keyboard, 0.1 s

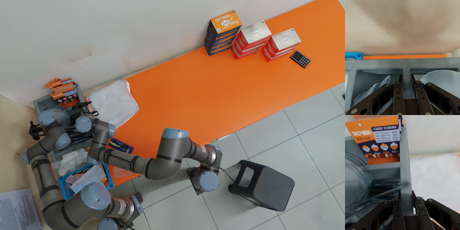R -529 1289 286, -30 88 36, 90 14 41, 27. L -724 1293 157, -35 92 -17, -41 1 91, 24. Camera 1485, 0 98 22, 100 0 0

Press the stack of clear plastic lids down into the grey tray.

R> a6 f1 s1 x27 L> a5 f1 s1 x24
